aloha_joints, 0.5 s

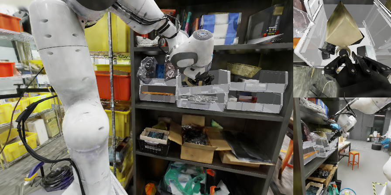R joints -15 -9 7 -129 56 152 97, 631 -46 155, 66 26 -70, 48 -87 13, 22. Camera -100 -380 289, 65 71 -27, 74 -67 1
[-0.257, -0.151, 0.124, -2.258, 0.979, 2.658, 1.692, 0.24]

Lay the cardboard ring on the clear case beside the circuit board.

[-0.247, -0.098, 0.130, -2.221, 0.991, 2.687, 1.685, 0.00]
